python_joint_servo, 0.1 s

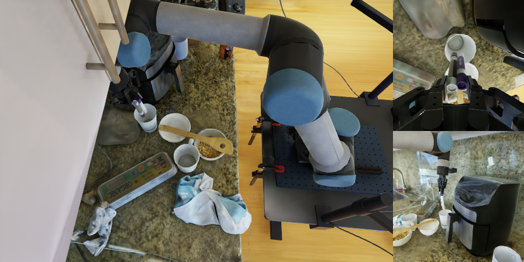R joints -190 -54 54 -77 -97 13, 690 -17 250, -24 -8 -97, -36 -92 17, 28. Camera 452 443 949, 3 -45 -89, -100 -7 0
arm.servo_j([-3.317, -0.946, 0.951, -1.345, -1.694, 0.232])
arm.gripper.move(0.028)

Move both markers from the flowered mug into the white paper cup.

arm.servo_j([-3.324, -0.938, 1.026, -1.428, -1.695, 0.224])
arm.gripper.move(0.000)
